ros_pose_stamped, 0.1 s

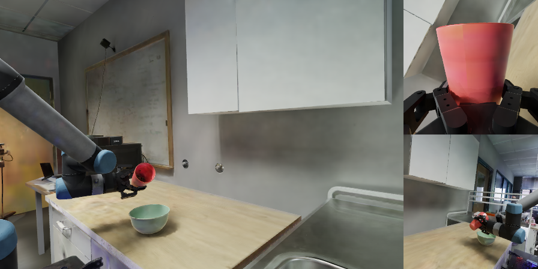R 498 135 172, 97 -25 -2, -15 -48 -87, 63. Camera -48 -690 386, 75 66 -4, 66 -75 -2
pose: {position: {x: 0.4985, y: 0.1353, z: 0.1721}, orientation: {x: -0.568, y: 0.435, z: -0.644, w: 0.269}}
gripper: {position: 0.0627}

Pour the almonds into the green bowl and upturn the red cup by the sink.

pose: {position: {x: 0.4975, y: 0.1348, z: 0.1692}, orientation: {x: -0.567, y: 0.438, z: -0.642, w: 0.272}}
gripper: {position: 0.0229}
